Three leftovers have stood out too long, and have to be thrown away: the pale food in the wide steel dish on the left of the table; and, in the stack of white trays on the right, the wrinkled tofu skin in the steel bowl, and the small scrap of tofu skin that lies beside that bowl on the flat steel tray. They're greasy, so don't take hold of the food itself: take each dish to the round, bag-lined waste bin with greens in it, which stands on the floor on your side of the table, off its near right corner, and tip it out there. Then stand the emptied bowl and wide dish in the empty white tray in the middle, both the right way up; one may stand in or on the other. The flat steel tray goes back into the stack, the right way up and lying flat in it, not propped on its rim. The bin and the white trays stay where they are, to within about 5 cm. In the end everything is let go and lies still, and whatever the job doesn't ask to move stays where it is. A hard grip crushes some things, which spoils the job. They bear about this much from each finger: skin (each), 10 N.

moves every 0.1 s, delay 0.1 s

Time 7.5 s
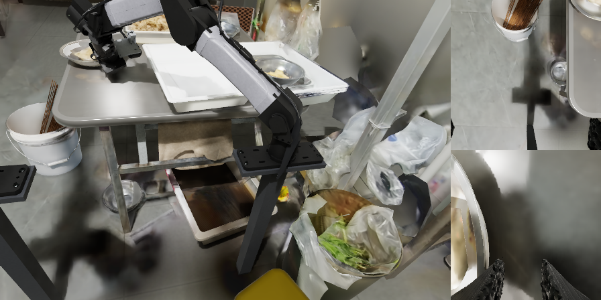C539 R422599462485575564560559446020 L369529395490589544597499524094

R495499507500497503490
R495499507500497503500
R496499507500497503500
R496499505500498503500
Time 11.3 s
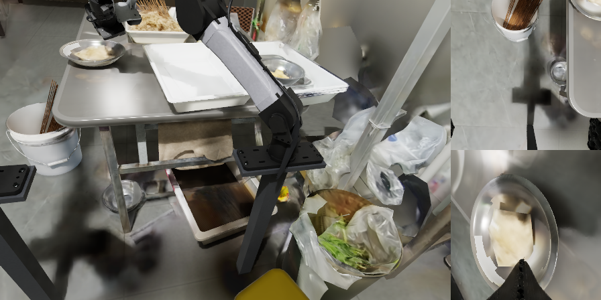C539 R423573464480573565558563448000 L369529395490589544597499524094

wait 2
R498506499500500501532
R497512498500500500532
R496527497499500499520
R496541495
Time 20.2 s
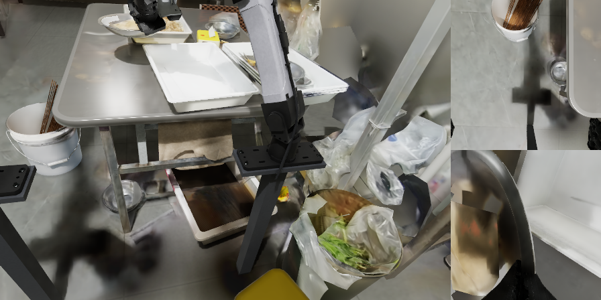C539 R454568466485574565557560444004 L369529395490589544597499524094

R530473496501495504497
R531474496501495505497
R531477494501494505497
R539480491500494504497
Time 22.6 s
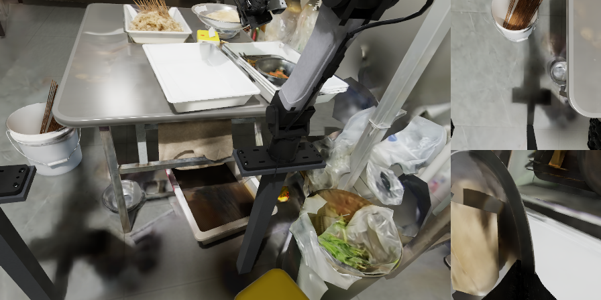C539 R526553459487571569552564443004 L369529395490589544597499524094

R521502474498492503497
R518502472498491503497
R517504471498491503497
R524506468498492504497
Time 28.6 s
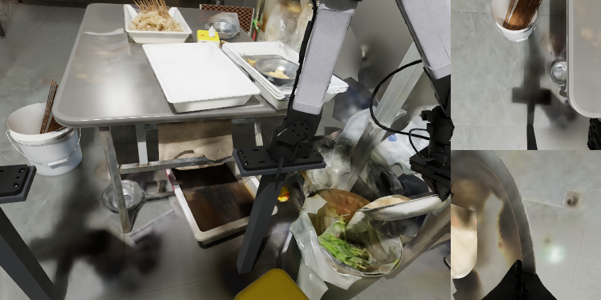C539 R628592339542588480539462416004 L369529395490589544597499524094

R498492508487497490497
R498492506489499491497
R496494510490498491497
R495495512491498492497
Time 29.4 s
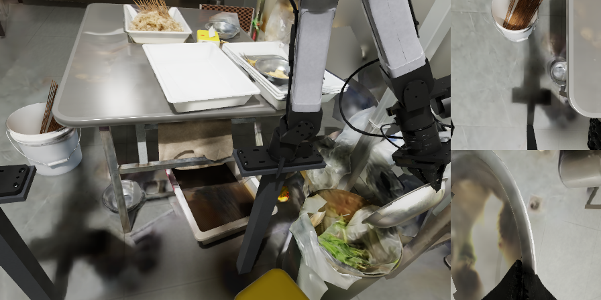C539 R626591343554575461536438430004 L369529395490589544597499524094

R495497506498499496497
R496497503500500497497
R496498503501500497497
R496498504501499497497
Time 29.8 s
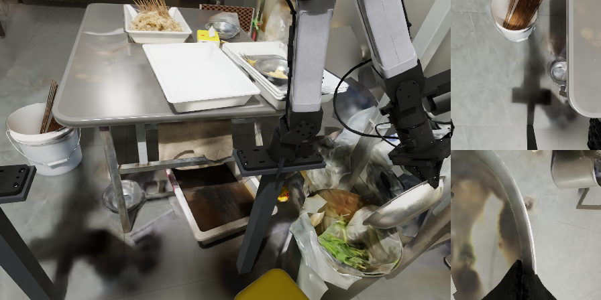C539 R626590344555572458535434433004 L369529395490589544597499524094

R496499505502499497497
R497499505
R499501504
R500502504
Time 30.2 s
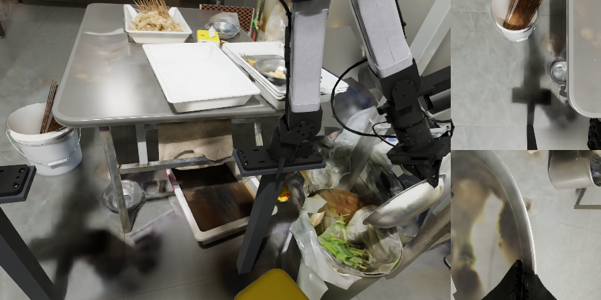C539 R625590344557571458533433433004 L369529395490589544597499524094

R500502503
R500502503
R500501503
R500501502
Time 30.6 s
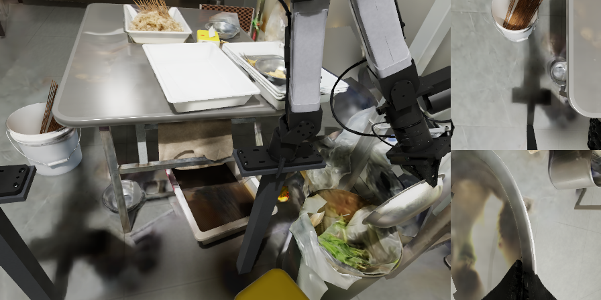C539 R625590345557571458533434433004 L369529395490589544597499524094

R501500502
hold
hold
hold
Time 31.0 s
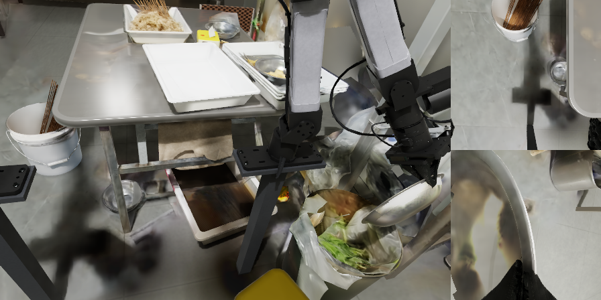C539 R625590345557571459533434433004 L369529395490589544597499524094

hold
R497494505502500502497
R494489511504500503497
R487475525510499506497
R481464536514500509497
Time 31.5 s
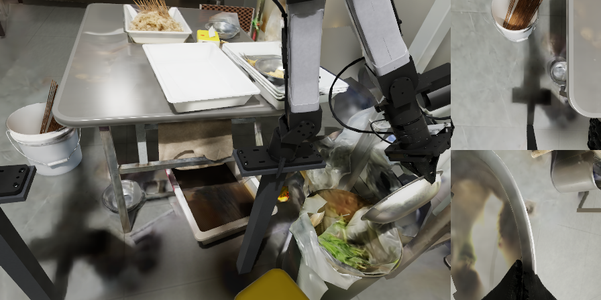C539 R625589346558571460533435432004 L369529395490589544597499524094

R473457544518500513497
R463459548521501517497
R451467547521501522497
R443470545521501524497
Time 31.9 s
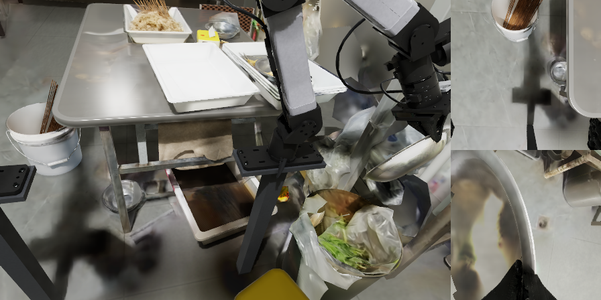C539 R624570362560577476536447423004 L369529395490589544597499524094

R439470544520501525497
R437468542520501524497
R435468542520501523497
R433468541519501523497
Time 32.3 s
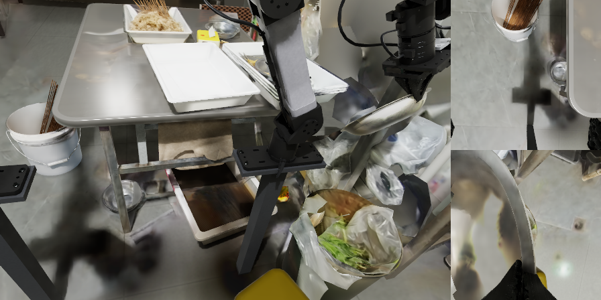C539 R613556378550586496545470416004 L369529395490589544597499524094

R436476536516501522497
R441482530514501521497
R446488524512502520497
R456493515508503517497
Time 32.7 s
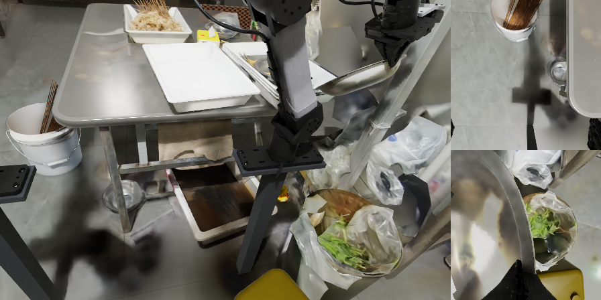C539 R601546390541590512550489414004 L369529395490589544597499524094

R458493516508502515497
R457494519508501514497
R454493524509499514497
R462493517507500512497
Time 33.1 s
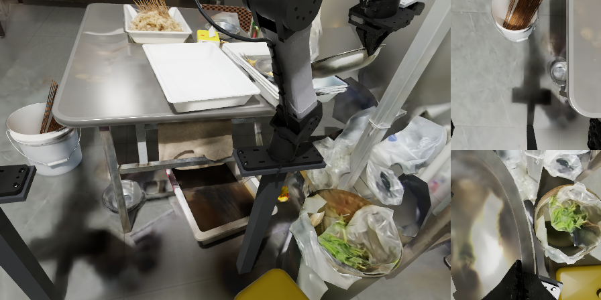C539 R589543400531592524552504415004 L369529395490589544597499524094

R464496516507501512497
R462499518508501512497
R457501523509500513497
R466503517507501512497
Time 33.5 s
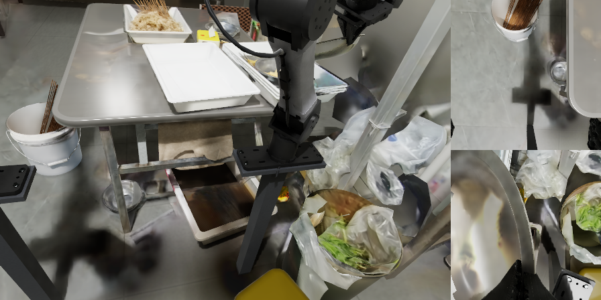C539 R579541408524591534555516418004 L369529395490589544597499524094

R469508518506502512497
R470510522507501511497
R464511528509499511497
R473507523508501509497
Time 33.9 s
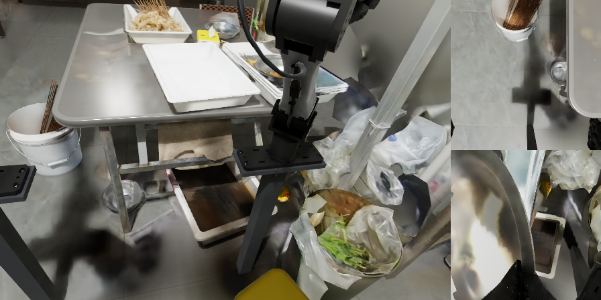C539 R568543414514590541556527422004 L369529395490589544597499524094

R474506524508502509497
R473506526509502509497
R467509529509500509497
R476507523507501507497
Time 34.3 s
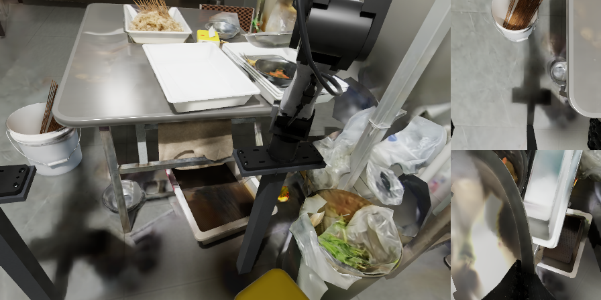C539 R558546421505587549556538427004 L369529395490589544597499524094

R477505524508502506497
R475506525509503506497
R468508528509501506497
R478506523508503504497
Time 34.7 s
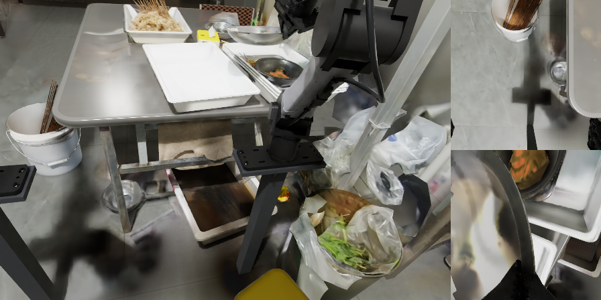C539 R547549428496584554556547432004 L369529395490589544597499524094

R480504525508504503497
R478506527508504503497
R471509528507503503497
R478508525506504502497
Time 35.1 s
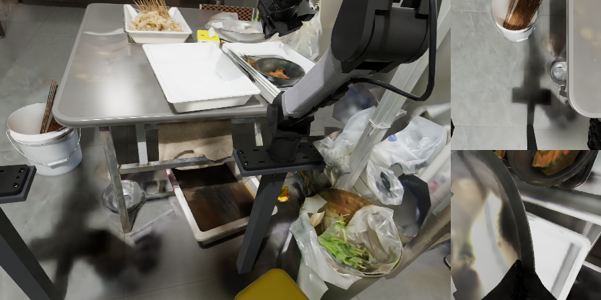C539 R536552433490580560555554437004 L369529395490589544597499524094

R478508525506505502497
R476509526507505502497
R470512527507504502497
R478510523506504501497
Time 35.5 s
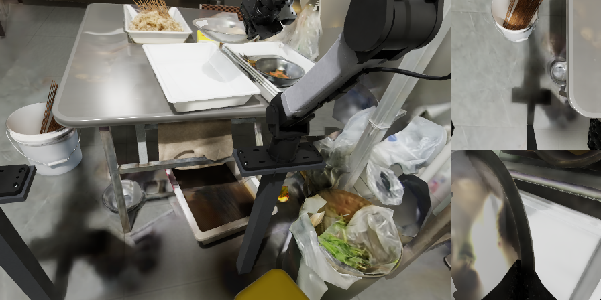C539 R526555438486577562554559440004 L369529395490589544597499524094

R478509523506505501497
R475509523506505500497
R468513524505503500497
R476512520504504499497
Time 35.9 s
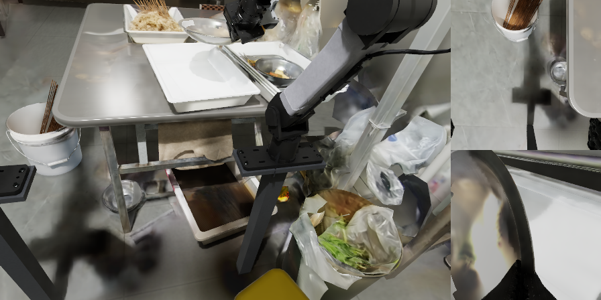C539 R515559442483575564553562442004 L369529395490589544597499524094

R480516520504505499497
R479519519505505499497
R475525519504504498497
R482534516503504498497
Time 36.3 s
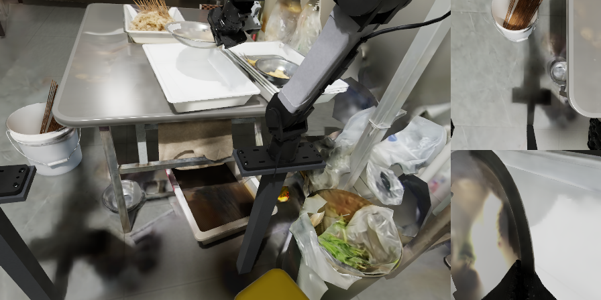C539 R506565445482574564553563443004 L369529395490589544597499524094

R490538515504504498497
R497541513505505499497
R499539512505504498497
R500533512505504499497
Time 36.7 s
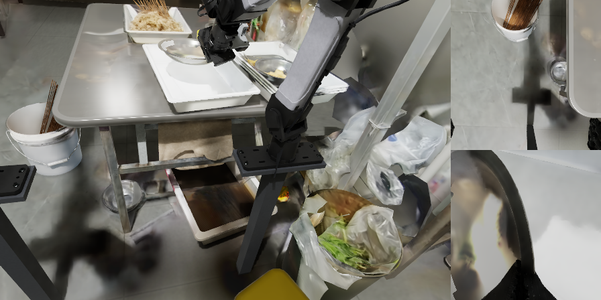C539 R501579446482576563553561442004 L369529395490589544597499524094

R500525513506504499497
R501519512506503500497
R502516511505503499497
R503513509504503498497
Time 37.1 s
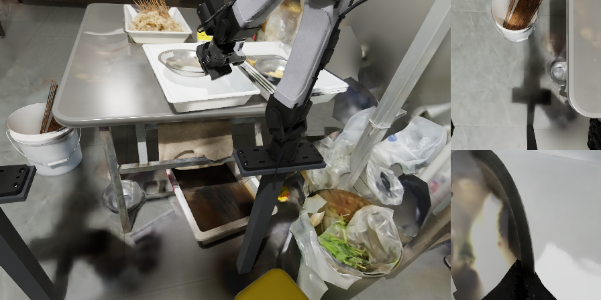C539 R501588447482575564552563442004 L369529395490589544597499524094

R504512508504503498497
R505513506503503497497
R506514505502503497497
R506514505502503497497
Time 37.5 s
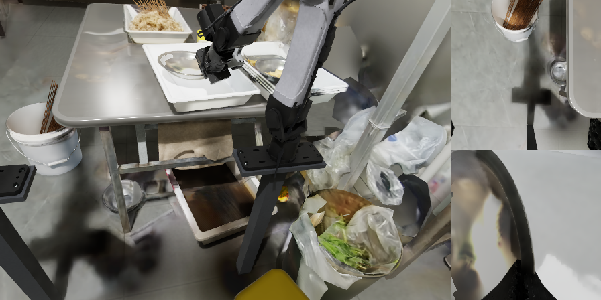C539 R500590448481573566551564443004 L369529395490589544597499524094

R506514505502503497497
R506513504502503496497
R506510504502503496497
R506507504502503496497
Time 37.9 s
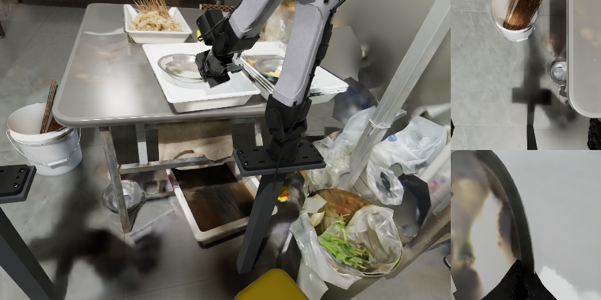C539 R500593448481573566551564443004 L369529395490589544597499524094

R507506504502503496497
R507506504501503496497
R508507503501503496497
R507506502500502496497
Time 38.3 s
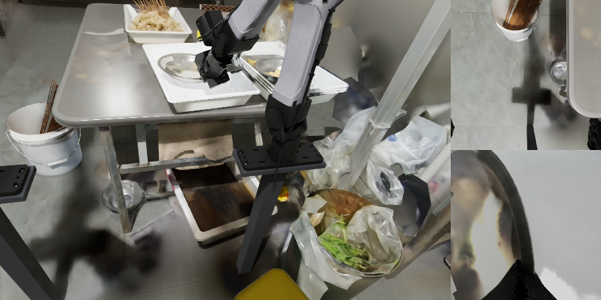C539 R500594449482572567551565444004 L369529395490589544597499524094

R505503502500502497497
R503501502
R502500501
hold
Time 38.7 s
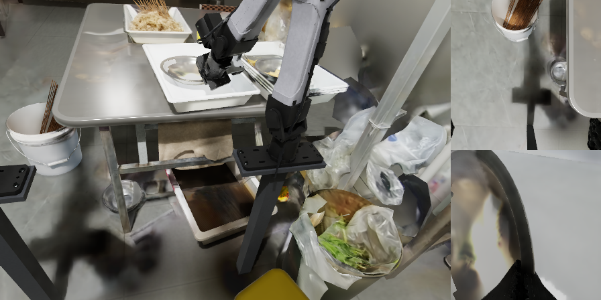C539 R501595449485573567552564443004 L369529395490589544597499524094

hold
hold
R499499501500499500525
R499499500500499500525
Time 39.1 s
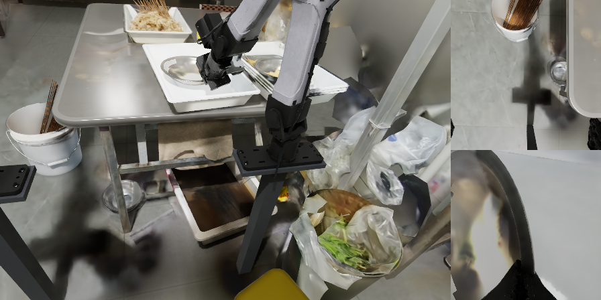C539 R502595449485573567552563443004 L369529395490589544597499524094

R500500500500500500517
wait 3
R502495494
R504489488
R511472482
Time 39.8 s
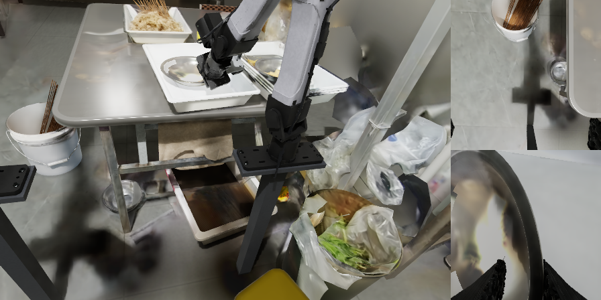C539 R501595449485572568551564443028 L369529395490589544597499524094

R518459476497500500500
R531453480494501499500
R541453486491502498500
R552462492487501498500
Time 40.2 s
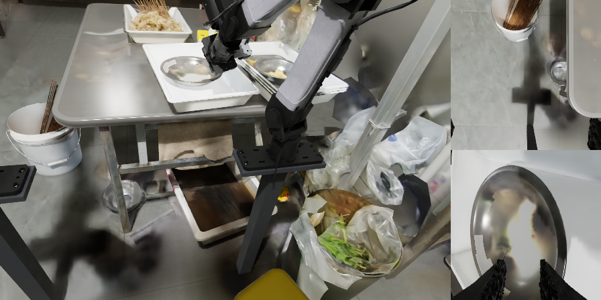C539 R506577447483567572547570446028 L369529395490589544597499524094

R557471491484499498500
R552488486482496499500
R543498483482494500500
R535504481483492502500
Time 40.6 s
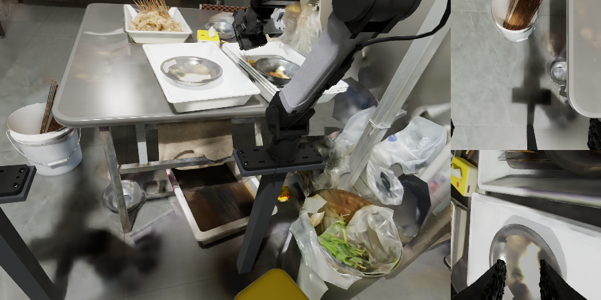C539 R526564451491572569541566437028 L369529395490589544597499524094

R520504482487492502500
R519503485489492504500
R522503487489493505500
R532503490489495505500
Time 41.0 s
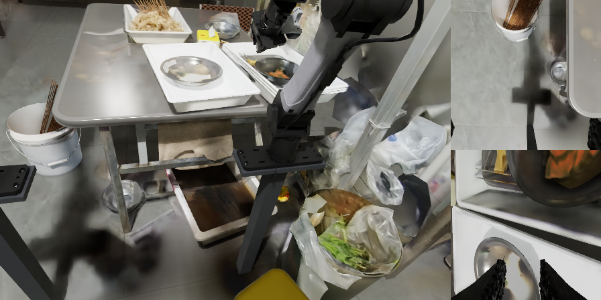C539 R538564450491578562540559430028 L369529395490589544597499524094

R522505491490495505500
R518510490490493506500
R520512489490493507500
R530511491490495507500
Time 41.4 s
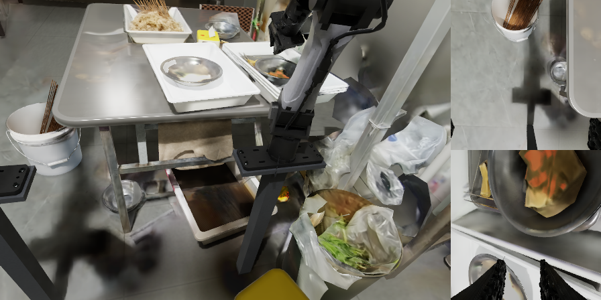C539 R549564450492581558538556426028 L369529395490589544597499524094

R520508492492495507500
R514507492493494507500
R510507491493494508500
R513507492493495508500
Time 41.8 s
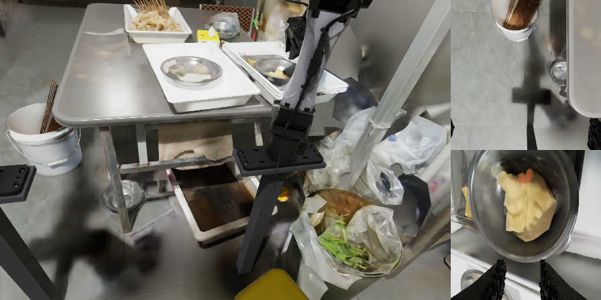C539 R562567449491585552535551422028 L369529395490589544597499524094

R510507492494495508500
R505506492495495508500
R500505492495495507500
R498504493496496507500
